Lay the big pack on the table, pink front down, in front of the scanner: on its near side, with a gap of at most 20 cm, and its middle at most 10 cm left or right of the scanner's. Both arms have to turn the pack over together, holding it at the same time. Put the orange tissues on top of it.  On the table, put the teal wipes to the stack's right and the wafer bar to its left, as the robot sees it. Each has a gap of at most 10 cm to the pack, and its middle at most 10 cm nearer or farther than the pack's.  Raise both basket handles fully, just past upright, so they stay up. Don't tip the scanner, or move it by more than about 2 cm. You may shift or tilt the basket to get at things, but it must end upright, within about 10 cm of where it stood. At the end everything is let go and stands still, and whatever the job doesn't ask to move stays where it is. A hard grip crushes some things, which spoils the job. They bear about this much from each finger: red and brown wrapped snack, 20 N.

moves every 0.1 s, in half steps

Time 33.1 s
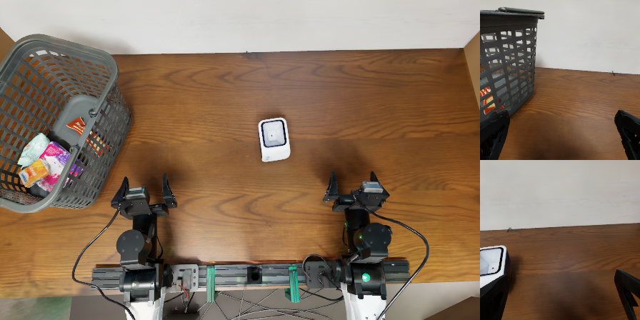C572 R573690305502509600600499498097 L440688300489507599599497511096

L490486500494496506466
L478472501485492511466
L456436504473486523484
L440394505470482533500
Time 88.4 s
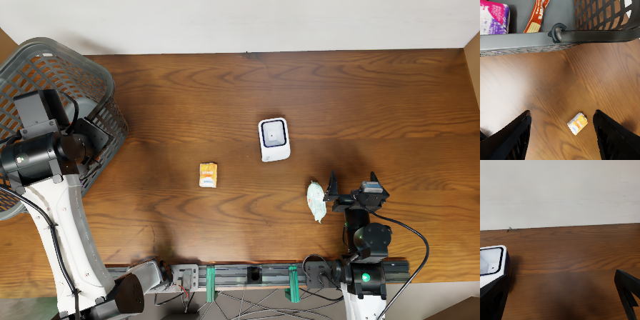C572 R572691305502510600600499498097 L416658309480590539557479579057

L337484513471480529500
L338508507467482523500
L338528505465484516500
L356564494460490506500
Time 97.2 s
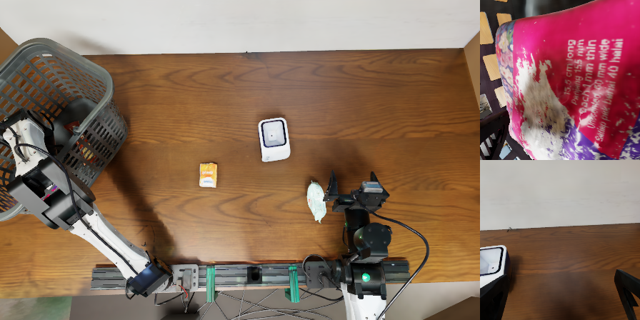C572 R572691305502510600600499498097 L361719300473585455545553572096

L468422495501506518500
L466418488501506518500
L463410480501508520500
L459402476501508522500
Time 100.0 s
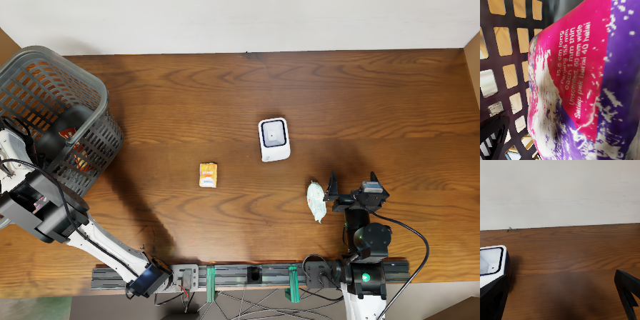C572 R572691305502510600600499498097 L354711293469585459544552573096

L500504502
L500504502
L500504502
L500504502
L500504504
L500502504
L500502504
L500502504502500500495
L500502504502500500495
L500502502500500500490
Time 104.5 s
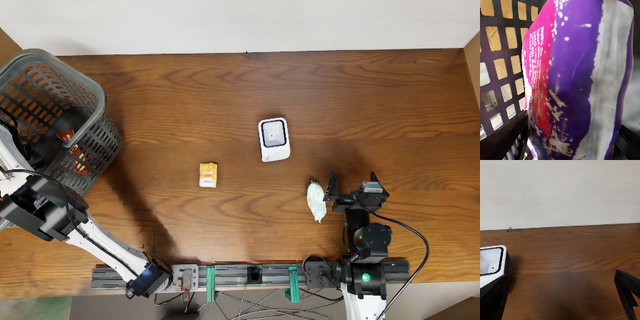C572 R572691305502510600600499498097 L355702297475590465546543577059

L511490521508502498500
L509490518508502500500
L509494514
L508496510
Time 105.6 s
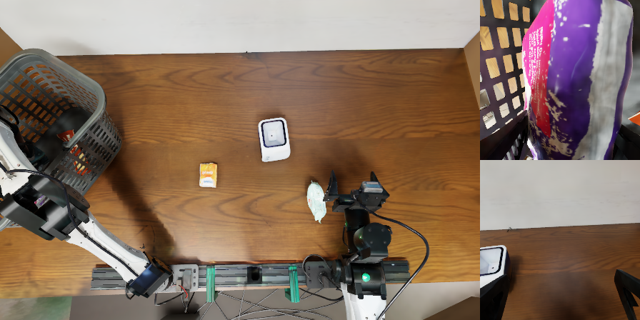C572 R572691305502510600600499498097 L357701299475591468547541578059

L500496498
hold
hold
hold
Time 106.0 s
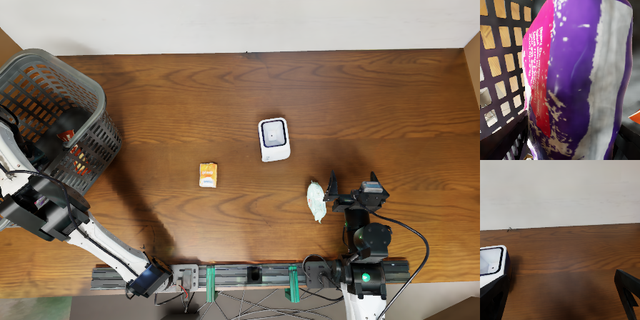C572 R572691305502510600600499498097 L357701299475591468547540579059

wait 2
L502486510
L505470518
L508442538510508504500
L508436554518518507500
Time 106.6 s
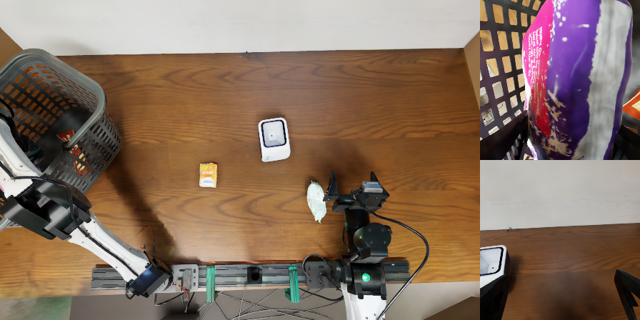C572 R572691305502510600600499498097 L358693302471592472547539579059

L519434557522532501500
L530420555526544499500
L538406552528556499500
L542394550530564501500
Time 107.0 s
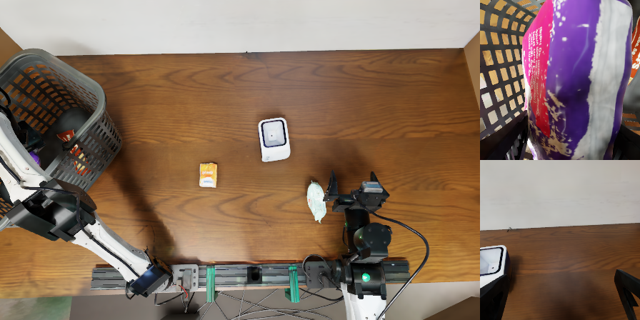C572 R572691305502510600600499498097 L363682309467594488562531572059

L544396552530570503500
L546406552526574503500
L550418550522578505500
L554422550522582507500
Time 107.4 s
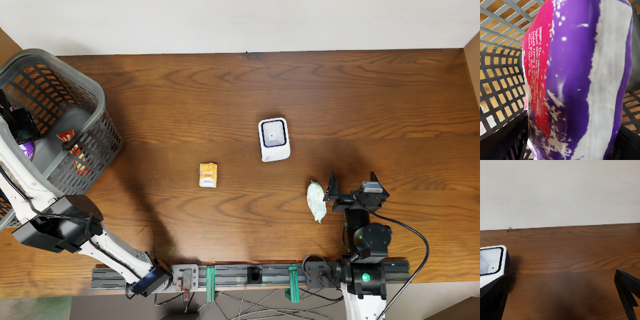C572 R572691305502510600600499498097 L369669315464593510580525555059

L562426547520584509500
L568436541516586509500
L572448541514586511500
L574456541513586513500
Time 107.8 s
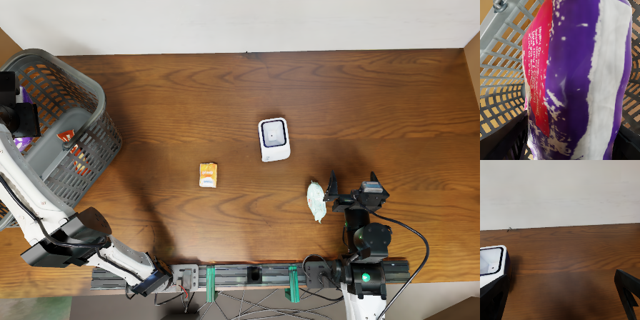C572 R572691305502510600600499498097 L377655320465588533593527525059

L580460540513586515500
L584458536515586517500
L589460534515586519500
L591462534517586521500
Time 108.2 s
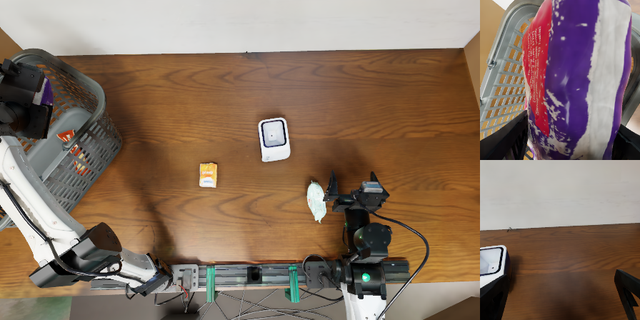C572 R572691305502510600600499498097 L390647324475580554592538487059

L593470532519586521500
L597474530519584521500
L601480529521584519500
L605484531525584519500
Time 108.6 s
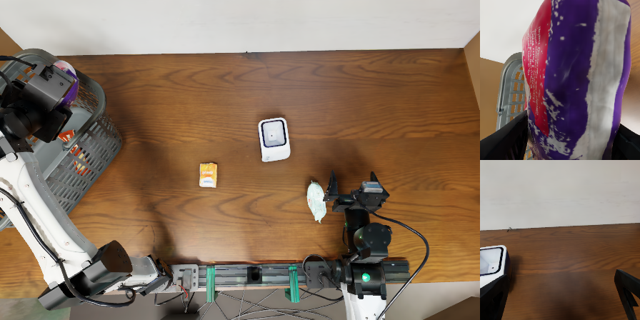C572 R572691305502510600600499498097 L402642327487572568578550462059

L609494529527582515500
L615500525529580513500
R490498504500492492500 L619510521532578509500
R482498507499486484500 L621518517532576505500
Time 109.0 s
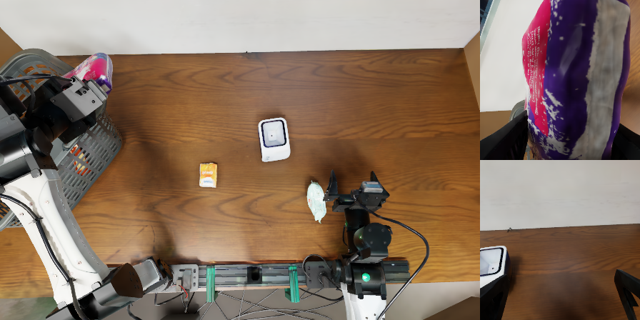C572 R572690306501509600600498499097 L419642331509558581552566446059

R465498512499472468500 L622528511532574499500
R451500516500462454500 L622536509532572497500
R439496517505452444500 L622542504530570493500
R431498517507446440500 L622546500530568493500
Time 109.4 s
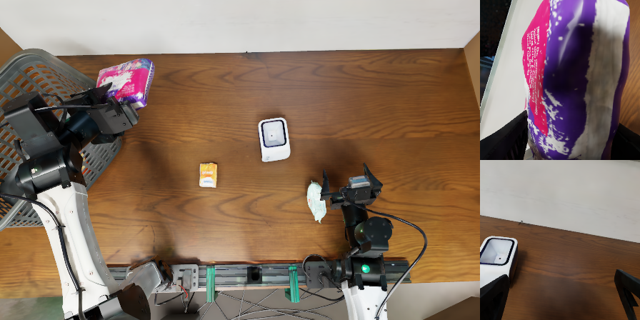C572 R566690309486509599596478516097 L436648333535543583533578446059

R429496515511442438500 L620550493528566491500
R427492513515440437500 L617552489529566489500
R427484511523438439500 L615556485527566489500
R427476511529436441500 L613560481525566489500
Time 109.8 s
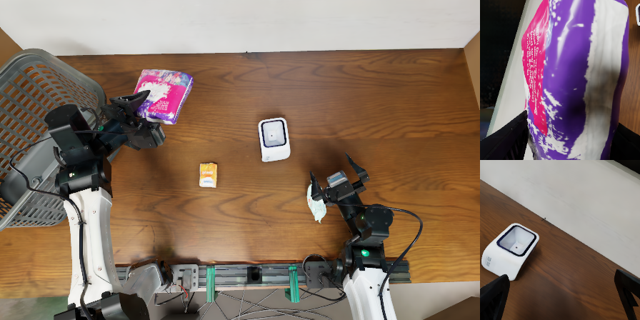C572 R558691311465512593581454536097 L451655333556529578520586453059

R430478509533436443500 L611564477523564489500
R432480507538436446500 L607568475520564491500
R434478505544438450500 L603580475516564491500
R436482505546438454500 L601586475514562491500
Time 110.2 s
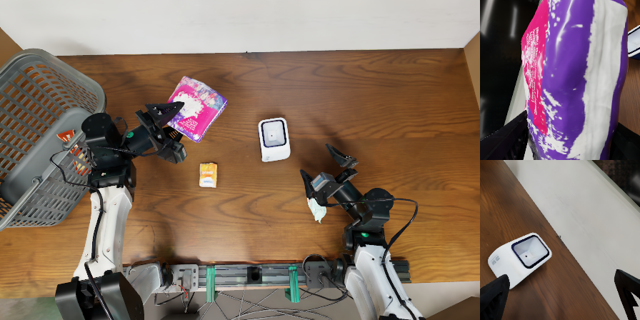C572 R547689315439511579549427548097 L470664331579513559507595469059

R438482503550440458500 L597588472514562493500
R440484501554440460500 L595590470512560493500
R442482499558440465500 L594592468512560495500
R442484497560440467500 L592596466510558496500
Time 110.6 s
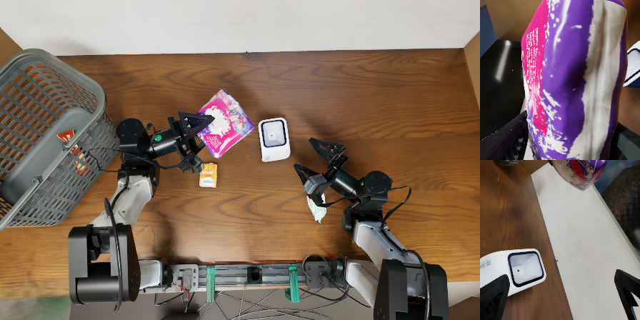C572 R540688317421506562522410537097 L486674328593504535501599486059

R444486493561444471500 L584592466510554496500
R448488492561446475500 L578588467512552499500
R458494492553454480500 L559580473504542500500
R466496492545462484500 L545566478502534500500
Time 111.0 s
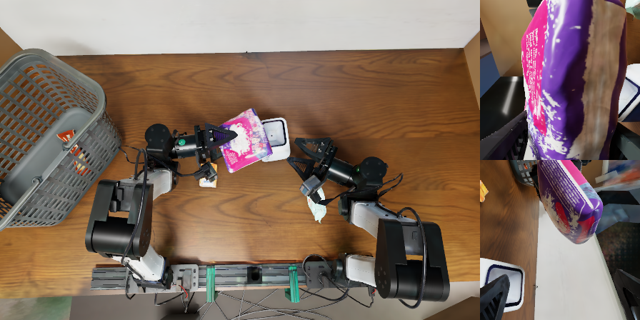C572 R533687318409501542504401512097 L498685323599500513500600498059

R476498489529474489500 L525536489502522500500
R484496489518484493500 L512524499496514500500
R490496494510490496500 L504514504496510502500
R492496498506494498500 L504514506494508502500
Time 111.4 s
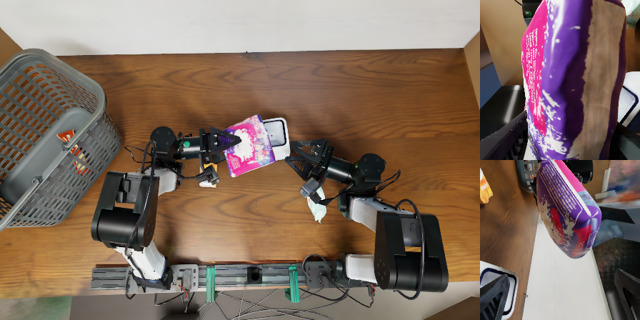C572 R531687317407501536500400504097 L500687322600500508500600499059

R494496500504494498500 L504514506496506502500
R494496500504494500500 L502510506500506500500
R496498500 L502512506
L502512502
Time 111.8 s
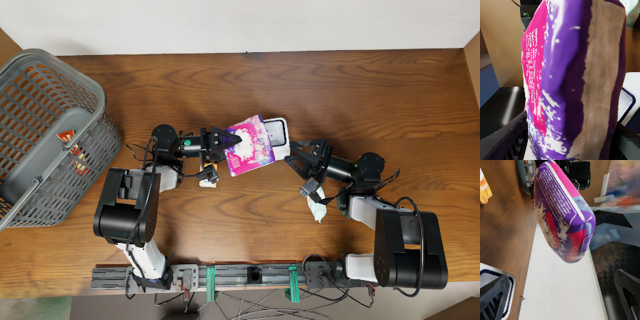C572 R531686317406501534500400502097 L500688322600500506500600499059

hold
hold
hold
hold
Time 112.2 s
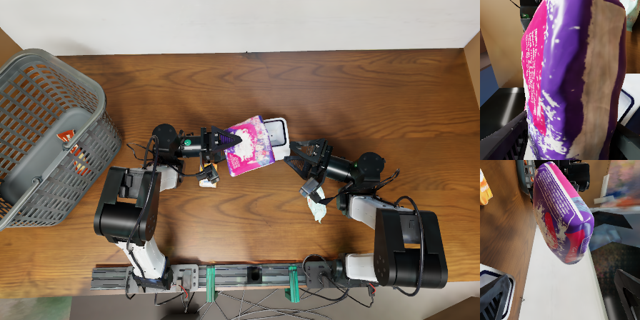C572 R531686317406501533500400502097 L500689322600500505500600498059

R494498504498496500500
R488498505498490500500
R477498511498478500500
R471500511498470500500
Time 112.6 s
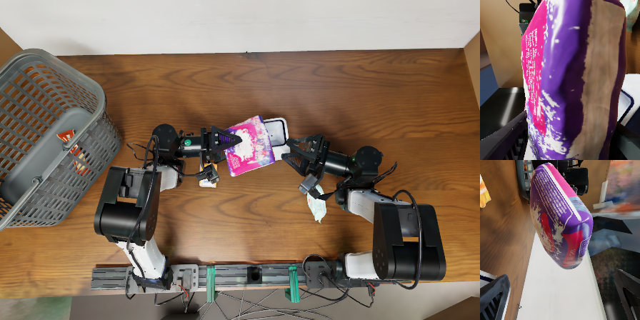C572 R528685319404500527500400501097 L500689322600500505500600498059

R465500512496462500500
R462500508496458500500
R456500506498458500500
R452502502496460500500
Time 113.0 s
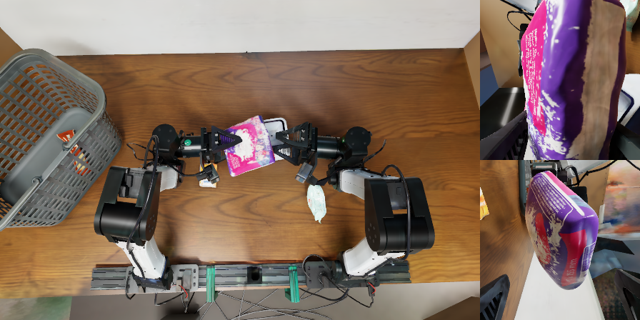C572 R521685322400500506500400499097 L500689322600500505500600498059

R450506496494472498500
R448510494492484498500
R458510494
R468510499506500500500
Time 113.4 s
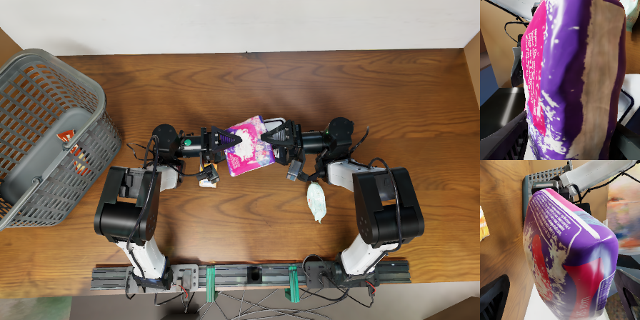C572 R512686320400501493499400504097 L500689322600500505500600498059

R486510507504506500500
R496508510502508500500
R499506512504508500500
R500506510502506500500
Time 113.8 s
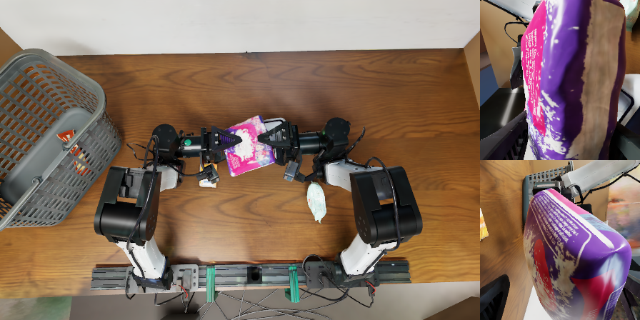C572 R511686320400501493499400503097 L500689322600500505500600498059

R500506508502506500500
R500506508502506500500
R502504508
R500504504
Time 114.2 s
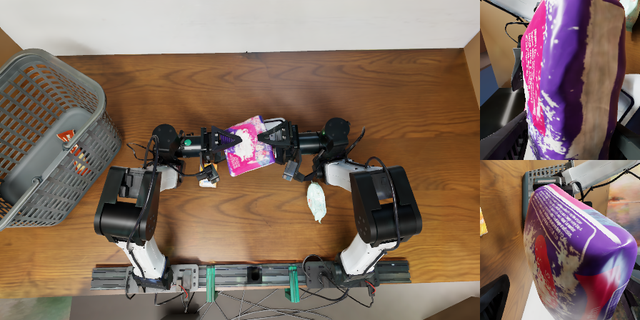C572 R511686321400501495499400502097 L500689322600500505500600498058

R500504502
hold
hold
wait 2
R500504498498500500495
